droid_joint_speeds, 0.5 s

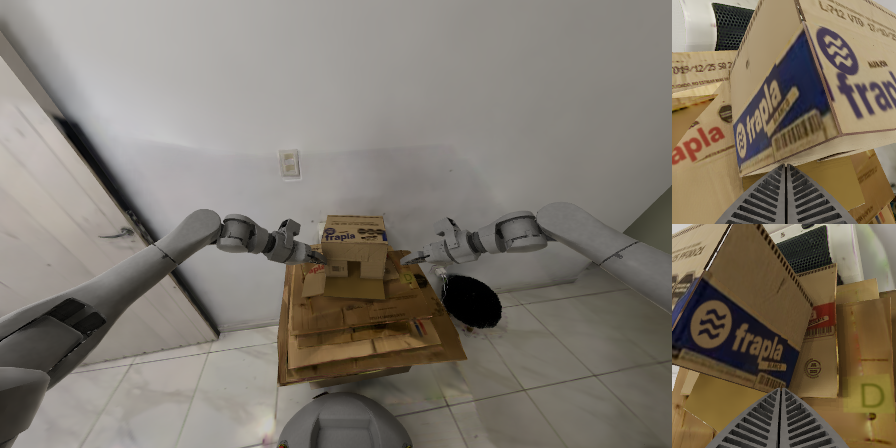R joints -33 -67 -17 -103 103 -61 -8, 547 -210 984, 42 53 -74, 26 -85 -46, 0. L joints 24 54 30 -105 -109 56 23, 555 78 976, 39 -59 -70, -29 -80 52, 0. Base. Camera 50 23 1504, 82 2 -58, 1 -100 -1

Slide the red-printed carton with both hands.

[0.25, 0.14, -0.36, 0.41, -1.00, 0.27, 1.01, 1.00, 0.63, 0.38, -0.30, -0.23, 0.47, -0.50, -0.55, 1.00, 0.000, 0.000, -0.002]
